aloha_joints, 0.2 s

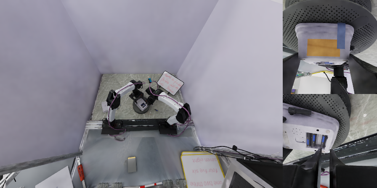R joints 43 85 70 -63 1 80, 195 -78 150, 16 14 -98, -59 -78 -21, 13. L joints -39 117 100 -76 12 -82, 248 13 121, -16 -14 -98, 68 -74 -1, 84. Camera -160 12 972, 50 -3 -87, 1 -100 3
[-0.685, 2.045, 1.751, -1.325, 0.207, -1.433, 0.87, 0.752, 1.490, 1.230, -1.099, 0.014, 1.397, 0.14]

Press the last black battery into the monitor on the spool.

[-0.684, 2.095, 1.726, -1.318, 0.144, -1.439, 0.44, 0.609, 1.382, 1.187, -1.170, -0.063, 0.772, 0.15]
